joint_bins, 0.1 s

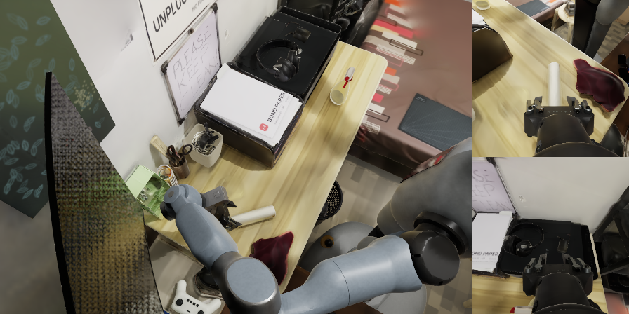R joints -95 -61 30 75 127 -20 -32, 671 -348 345, 55 26 -79, 43 -90 0, 40. L joints 132 26 -73 -78 -36 -28 70, 397 352 76, -21 -46 -86, -91 42 -1, 63. Camera 145 566 1141, 35 -30 -89, -65 -76 -1

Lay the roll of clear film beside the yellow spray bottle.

128 128 128 128 128 128 128 102 131 128 129 125 130 130 123 159
